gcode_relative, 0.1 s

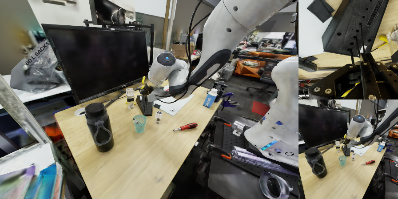R 643 77 124, 47 -34 -81, 53 85 -4, 4. Camera 311 580 488, 43 -71 -55, -83 -55 5

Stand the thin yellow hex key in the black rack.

G91 G1 X0.4 Y0.4 Z0.0 A0.0 B0.0 C0.0 S0.0
